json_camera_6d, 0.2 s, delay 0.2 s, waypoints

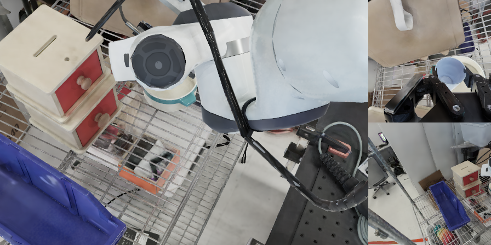R -30 -148 912, 0 -21 98, 80 59 12, 47. Camera 864, 0 -50 -87
{"arm": {"position": [-0.030, -0.148, 0.912], "rotation": [0.598, -0.783, -0.169, 0.801, 0.586, 0.121], "gripper": 0.047}}

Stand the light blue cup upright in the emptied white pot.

{"arm": {"position": [-0.028, -0.152, 0.925], "rotation": [0.163, -0.924, -0.347, 0.970, 0.215, -0.116], "gripper": 0.008}}
